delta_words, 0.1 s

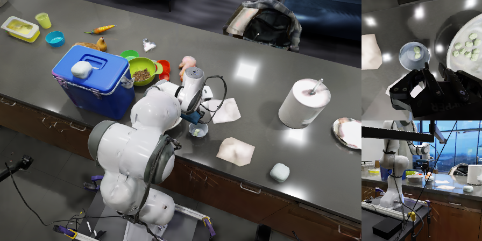R 48 1028 635, -1 100 3, -86 -2 51, 32. Camera 1141, 0 86 52, 100 0 0

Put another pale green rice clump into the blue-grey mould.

R left 71 up 7 away 36 tipnear 1 ccw 14 tipright 1 open 1
